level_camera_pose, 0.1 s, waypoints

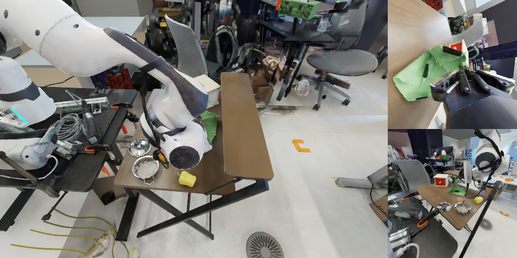R 2 469 541, 6 39 92, 27 -89 36, 8. Camera 613, 0 72 69, 100 0 0
R501617385506539592527411536008

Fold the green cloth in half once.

R501616387506537593527410534000
